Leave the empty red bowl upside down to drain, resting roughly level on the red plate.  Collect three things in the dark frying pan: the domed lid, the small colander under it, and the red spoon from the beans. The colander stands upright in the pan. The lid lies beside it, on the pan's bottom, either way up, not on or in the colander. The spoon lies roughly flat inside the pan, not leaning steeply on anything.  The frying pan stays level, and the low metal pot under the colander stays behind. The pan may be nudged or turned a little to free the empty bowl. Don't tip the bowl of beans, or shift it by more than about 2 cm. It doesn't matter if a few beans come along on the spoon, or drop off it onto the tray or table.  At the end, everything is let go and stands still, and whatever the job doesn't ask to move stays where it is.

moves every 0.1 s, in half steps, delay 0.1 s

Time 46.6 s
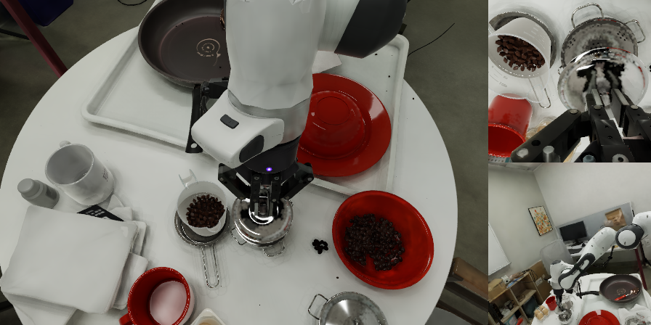C563 R508615293499596472600501499016e532523425

R467402690506516496490
R474464727510518495490
R494526760514516493490
R512572773517516491490
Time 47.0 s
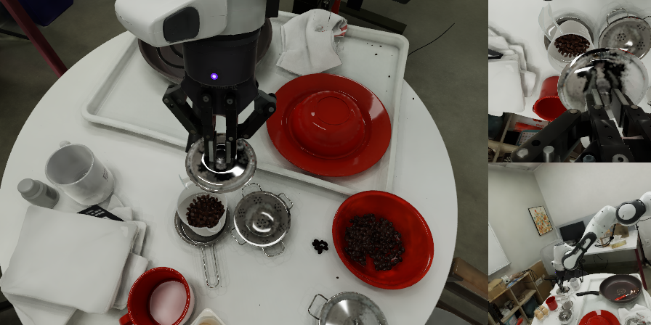C563 R492592305494594467599503490016e525497436

R522588776517516491490
R518576764512516493490
R498542742506520496490
R483520725504520500490
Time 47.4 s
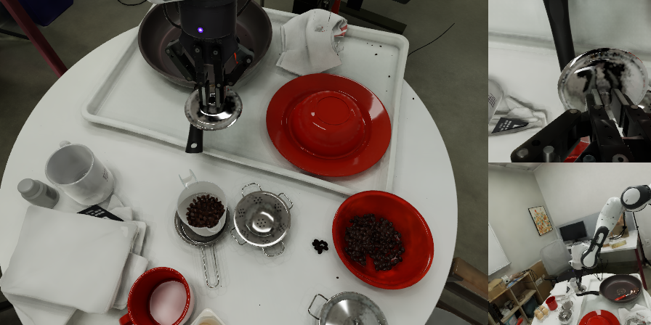C563 R488606338496596474598499482016e520483449

R475514715502520502490
R478528703500518502490
R482544693500516500490
R490568670500512500490
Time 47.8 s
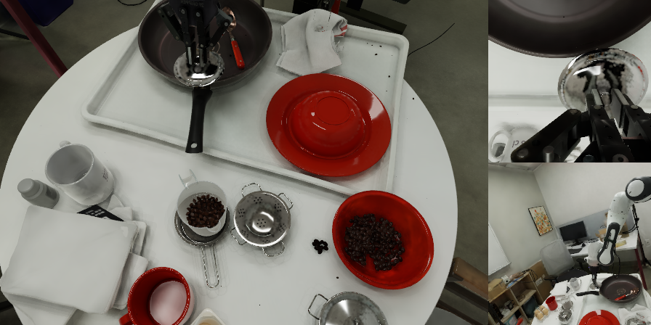C563 R477614369493597476595500470016e517476459

R495586648500508500490
R508576605
R518566567
R526538532
